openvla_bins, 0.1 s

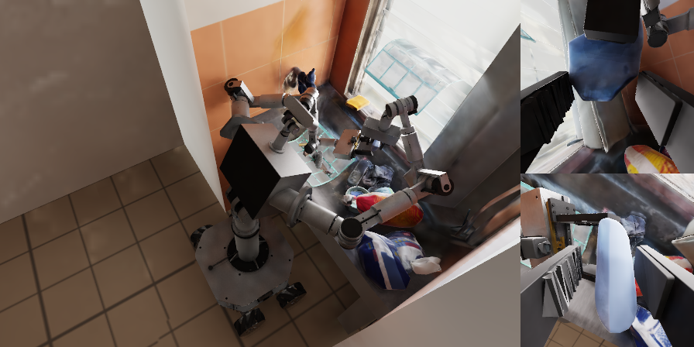R 493 -129 1392, 15 30 94, 89 38 -26, 48. L 495 -118 1434, 70 15 -70, -48 83 -30, 58. Camera 1440, 0 -55 -84

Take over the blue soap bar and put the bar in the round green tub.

128 128 128 128 128 128 145 128 128 128 128 128 128 193
